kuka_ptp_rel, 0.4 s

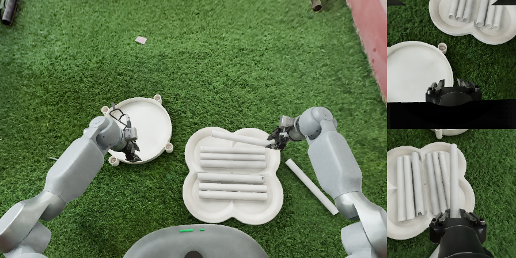R joints -26 55 -4 58 -25 -12 -70, 529 -299 120, 10 28 -95, 98 -21 4, 28. L joints 25 -55 21 -64 17 27 63, 491 230 91, 4 -19 -98, -98 -22 0, 40. Camera 147 -1 1211, 38 0 -92, 0 -100 -1

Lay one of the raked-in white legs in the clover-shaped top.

R: PTP_REL {A1 0.15, A2 3.23, A3 -3.43, A4 -3.05, A5 -2.13, A6 6.03, A7 2.28}
R: GRIP(0.0)
L: GRIP(40.6)
